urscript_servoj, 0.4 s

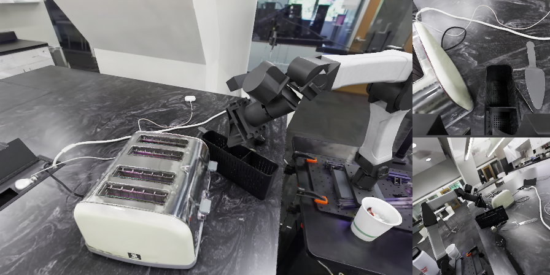R joints 29 110 107 -51 32 44, 442 170 161, 69 -22 -69, -39 -91 -10, 31. Camera 393 621 496, 23 -78 -59, -95 -30 3
servoj([0.5020, 1.9138, 1.8671, -0.8929, 0.5557, 0.7670])
rq_move(150)

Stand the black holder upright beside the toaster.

servoj([0.4856, 2.0387, 1.8674, -0.8945, 0.5604, 0.7798])
rq_move(148)
